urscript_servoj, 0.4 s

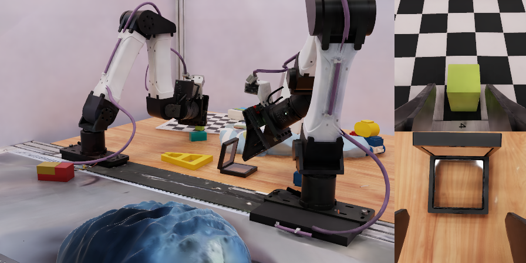R joints 33 67 25 -12 -47 -45, 145 -91 64, -7 82 -57, 100 7 -1, 86. L joints -14 120 32 78 -30 -4, 441 280 40, 95 28 -15, 28 -96 -2, 45. Camera -823 -605 365, 80 56 -23, 58 -82 0
servoj([0.5717, 1.1719, 0.4374, -0.2140, -0.8239, -0.7933]) # right
rq_move(2) # right
servoj([-0.2463, 2.0868, 0.5632, 1.3583, -0.5271, -0.0725]) # left
rq_move(123) # left

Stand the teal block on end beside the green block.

rq_move(0) # right
servoj([-0.2524, 1.6213, 0.5763, 0.6627, -0.4284, -0.0550]) # left
rq_move(122) # left
